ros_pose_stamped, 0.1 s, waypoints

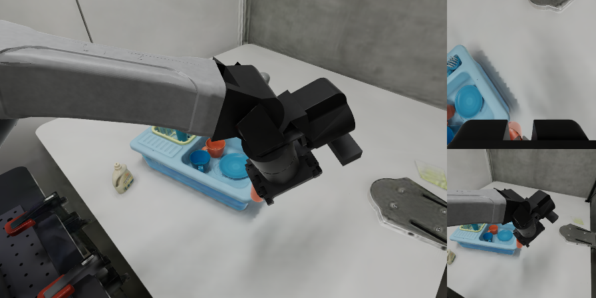R 472 -254 200, 53 1 -85, -39 -88 -26, 2. Camera 214 -394 568, 53 51 -68, 70 -72 0
pose: {position: {x: 0.4715, y: -0.2542, z: 0.2002}, orientation: {x: -0.932, y: 0.232, z: -0.267, w: 0.073}}
gripper: {position: 0.0022}

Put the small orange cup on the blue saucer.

pose: {position: {x: 0.5028, y: -0.1928, z: 0.1940}, orientation: {x: -0.962, y: 0.050, z: -0.255, w: 0.087}}
gripper: {position: 0.0000}
